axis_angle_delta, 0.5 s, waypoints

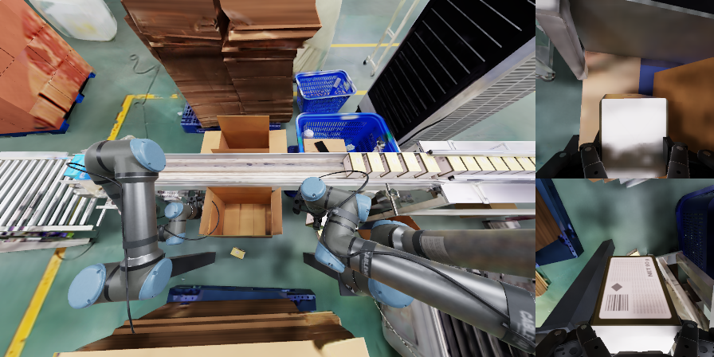R 234 -332 55, -13 -33 -94, 96 -27 -4, 77. L 305 315 -234, 14 -18 -97, 9 -98 19, 65. Camera 118 -94 779, 40 1 -92, 0 -100 -1

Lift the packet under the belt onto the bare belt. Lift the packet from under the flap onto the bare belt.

right position: -1.6 -1.0 6.0; rotation: 0.53 -0.52 0.66 1.5; gripper: 3.7
left position: 0.0 0.0 0.0; rotation: -0.12 0.99 0.09 0.1; gripper: 2.6
